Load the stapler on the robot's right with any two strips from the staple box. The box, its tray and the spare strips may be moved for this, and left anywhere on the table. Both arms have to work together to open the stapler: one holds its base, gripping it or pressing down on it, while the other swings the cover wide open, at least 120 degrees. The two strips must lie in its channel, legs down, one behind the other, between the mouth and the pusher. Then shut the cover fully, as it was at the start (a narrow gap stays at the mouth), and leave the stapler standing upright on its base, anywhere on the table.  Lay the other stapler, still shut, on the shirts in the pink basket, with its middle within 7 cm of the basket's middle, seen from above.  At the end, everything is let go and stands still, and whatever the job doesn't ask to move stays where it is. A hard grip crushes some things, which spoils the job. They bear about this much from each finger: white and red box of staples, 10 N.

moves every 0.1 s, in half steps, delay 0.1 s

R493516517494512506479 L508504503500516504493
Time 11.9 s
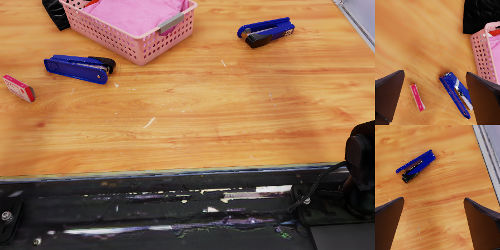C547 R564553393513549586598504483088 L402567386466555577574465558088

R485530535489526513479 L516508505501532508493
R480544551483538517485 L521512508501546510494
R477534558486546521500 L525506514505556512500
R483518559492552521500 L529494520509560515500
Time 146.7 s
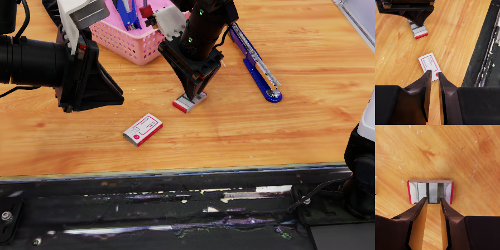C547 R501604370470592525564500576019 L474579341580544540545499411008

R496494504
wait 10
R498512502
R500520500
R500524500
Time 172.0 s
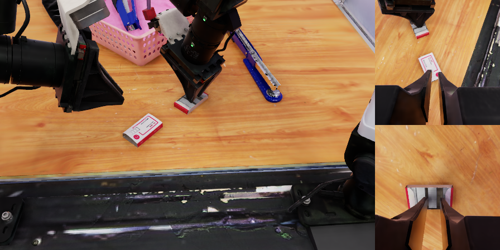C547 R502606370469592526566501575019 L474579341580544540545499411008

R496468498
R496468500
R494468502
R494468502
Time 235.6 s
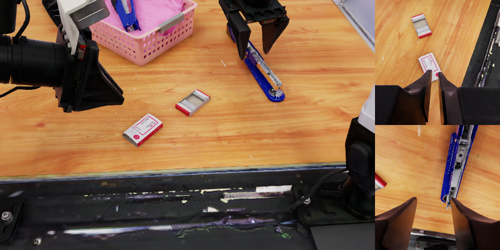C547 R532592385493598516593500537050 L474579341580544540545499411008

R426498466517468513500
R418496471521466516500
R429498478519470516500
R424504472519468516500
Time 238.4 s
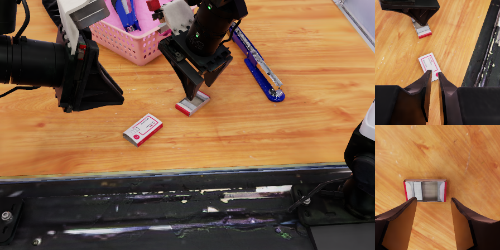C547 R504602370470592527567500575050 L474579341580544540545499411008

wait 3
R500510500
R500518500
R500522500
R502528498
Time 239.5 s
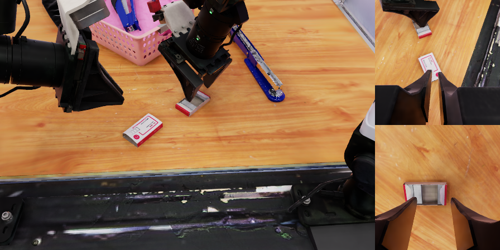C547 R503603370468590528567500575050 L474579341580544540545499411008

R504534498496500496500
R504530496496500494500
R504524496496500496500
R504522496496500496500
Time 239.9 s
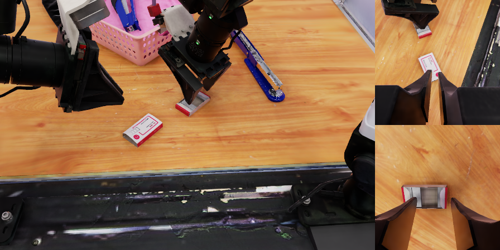C547 R503605370468590528567500575050 L474579341580544540545499411008

R506522496496502494500
R506522496494502494500
R506520496494502494500
R504512496
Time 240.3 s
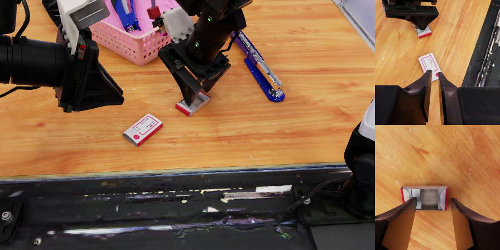C547 R503607370468591528567500575050 L474579341580544540545499411008

R504510496
R504510496
R504510496
R504508496
R504508496
R504508496
R502508496
R502508496
R504508496
R504508496
R504508496498500498494
R502508496498500498494
R504508498498500498488
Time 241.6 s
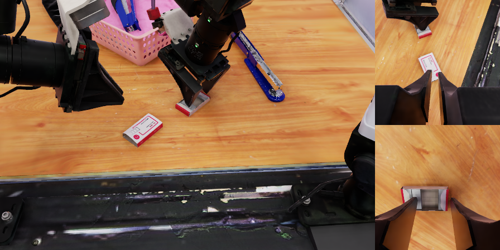C547 R503607370468591527566501575047 L474579341580544540545499411008

R506508500498502496488
R508508501498502496488
R508508497498502496488
R508508495496500496491
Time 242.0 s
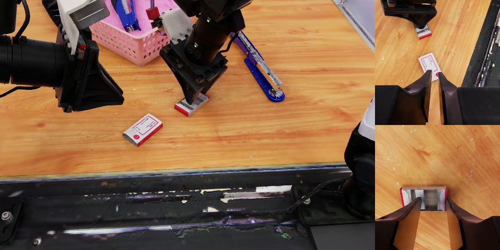C547 R502607370468591528566500575036 L474579341580544540545499411008

R508510495496500498493
R507510492
R507510492
R507510492
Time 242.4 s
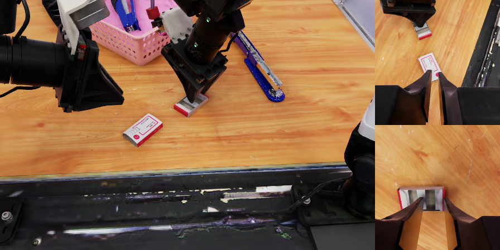C547 R503607371469590529567499574030 L474579341580544540545499411008

R507510492
R507500492
R507490492
R507480492
R507470492
R507470492
R504472494
R498472500
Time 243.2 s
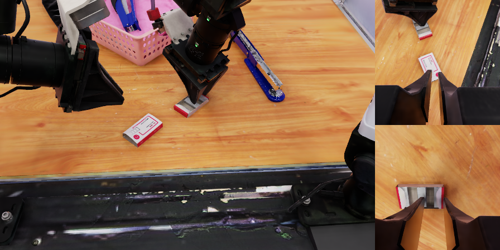C547 R504606370471592527567500574028 L474579341580544540545499411008

R496472504
R496472504
R494470504
R494472506
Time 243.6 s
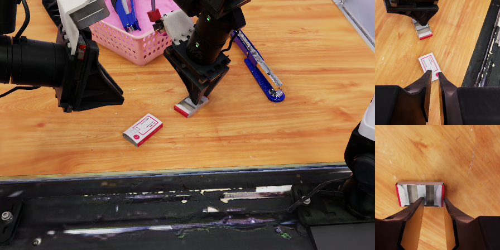C547 R505606369472593525567500575028 L474579341580544540545499411008

R491474507504500506500
R493478508504500504500
R496486506
R498494504
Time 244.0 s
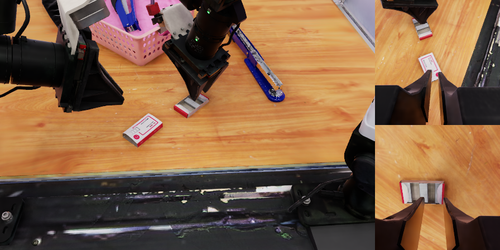C547 R504603369470592526566500575028 L474579341580544540545499411008

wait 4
R498502496
R495502490500502500500
R491502485
R489502481
R489502481
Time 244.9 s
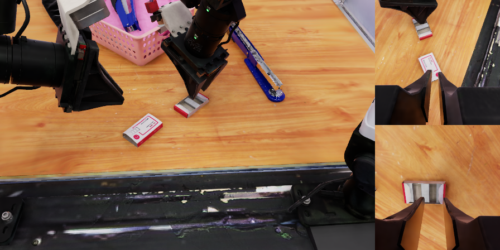C547 R502603368469592526566501575028 L474579341580544540545499411008

R493502483
R495502486
R497504488
R501504490
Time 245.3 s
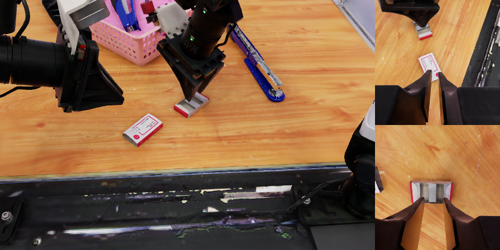C547 R501602367469591525566502575028 L474579341580544540545499411008

R502504494
R504504494
R504504494
R504504494
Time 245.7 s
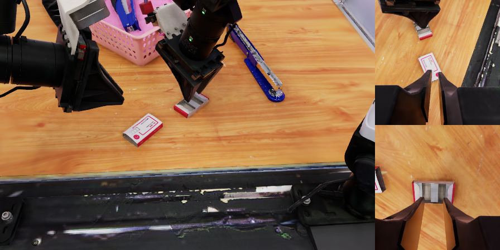C547 R501602367469591526566502575028 L474579341580544540545499411008

R504506494
R504506494
R506508496
R504506496
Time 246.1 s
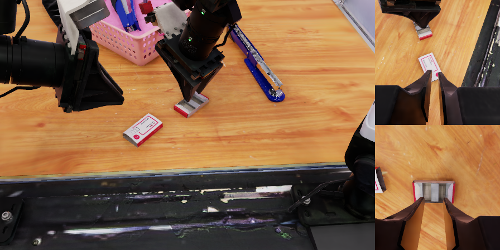C547 R501602366469591526567501574028 L474579341580544540545499411008

R502504498
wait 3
R498508500
R498516500
R498520502
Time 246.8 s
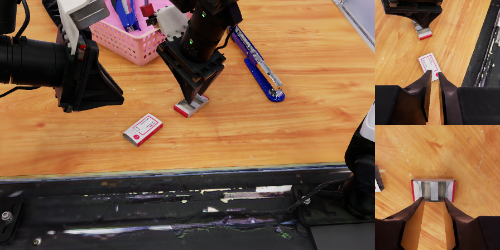C547 R501603366470592526567501574028 L474579341580544540545499411008

R496522504
R494522506
R494520506
R496522504
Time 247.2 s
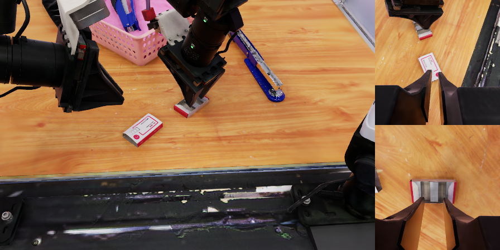C547 R502605366470591527567501574028 L474579341580544540545499411008

R496526504
R498526502
R498524502
R498520502
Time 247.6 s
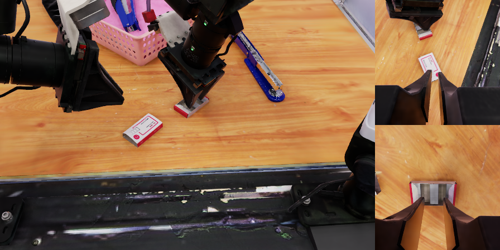C547 R501606366469591527567501574028 L474579341580544540545499411008

R498518504
R498518502
R498518502
R500516500
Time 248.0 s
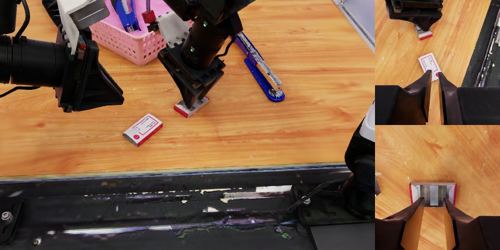C547 R501606366469591527567501574028 L474579341580544540545499411008

R500510500
hold
hold
hold
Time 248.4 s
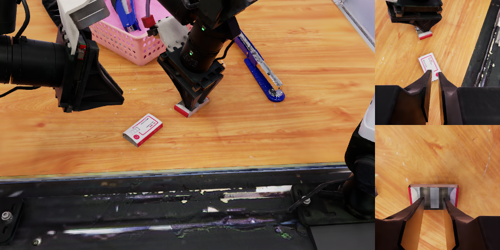C547 R501608366470592526567501574028 L474579341580544540545499411008

R500500502500500500494
R500500500500502500494
R500500500500500500488
R500500498500500500488
R500500498500500500489
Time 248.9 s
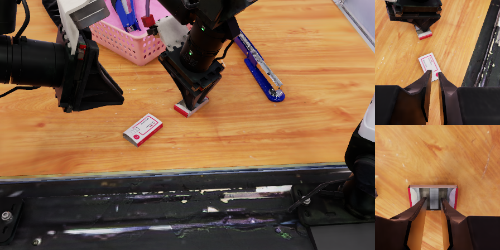C547 R501608366470591527567500574018 L474579341580544540545499411008

R500500498500500500492
R502500498500500500494
R502500498500500500495
hold
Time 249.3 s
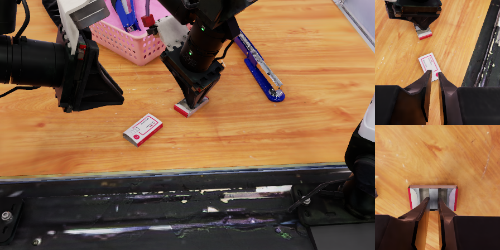C547 R501608366470591527567500574011 L474579341580544540545499411008

R500500498500500500504
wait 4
R498480502504500504500
R494462506507500511500
R489442507513500515500
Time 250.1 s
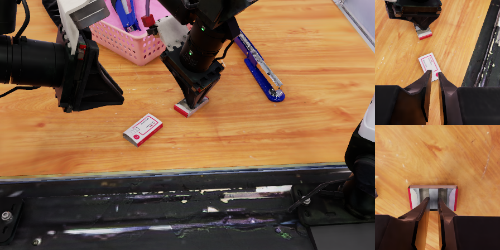C547 R501608366469591527567500574011 L474579341580544540545499411008

R485424513517500519500
R505418518509508515500
R528422522502516506500
R560438523487524493500
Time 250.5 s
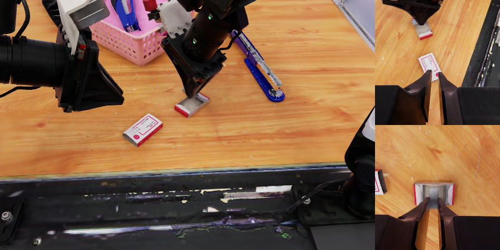C547 R501601367464588532567501574011 L474579341580544540545499411008

R580444526479530484500
R588450527473534482500
R595462519471536482500
R595478513469538482500
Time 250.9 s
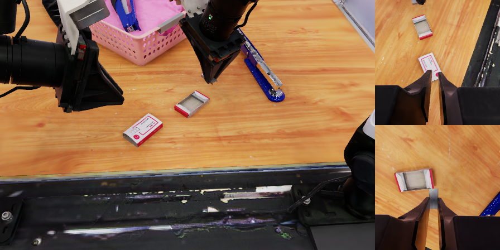C547 R511594371474592530577501563011 L474579341580544540545499411008

R595492513469540482500
R591502513469542484500
R587502517471544486500
R581500520477540488500
